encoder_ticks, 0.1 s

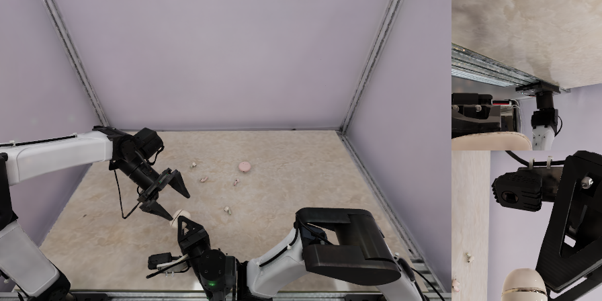R joints 87 128 64 65 54 -90, 163 109 137, 84 54 0, 0 1 100, 23. L joints -31 96 71 -59 50 -94, 206 128 158, -34 -69 -64, 88 -48 5, 72. Camera -153 -16 674, 75 2 -67, 1 -100 -2
3036,3508,2771,2784,2664,1020,23,1700,3140,2861,1375,2614,982,72

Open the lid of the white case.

3035,3502,2776,2798,2697,1027,0,1673,3142,2843,1380,2641,950,71
